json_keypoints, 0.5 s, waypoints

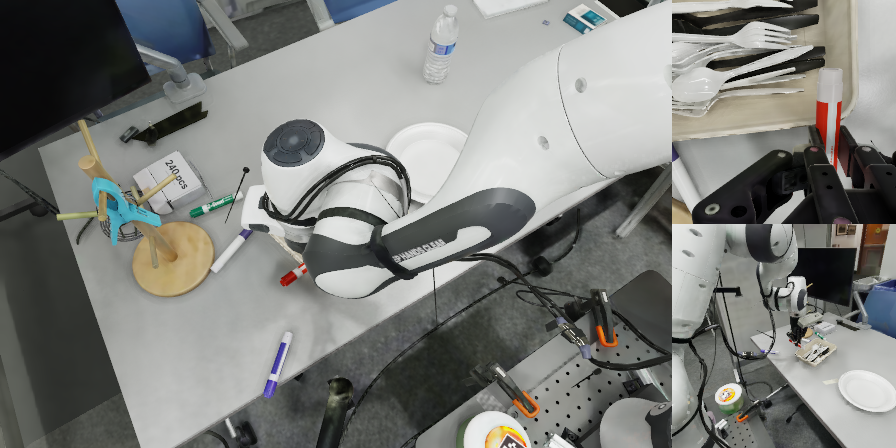R 538 296 99, -1 0 -100, -99 -12 1, 17. Camera 265 411 827, 38 -24 -89, -53 -85 0
{"arm": {"points": [538.8, 295.8, 218.6, 556.3, 297.9, 98.5, 519.3, 293.4, 98.8]}}

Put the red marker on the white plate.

{"arm": {"points": [601.9, 97.2, 217.4, 611.8, 99.8, 97.4, 592.3, 95.4, 97.4]}}
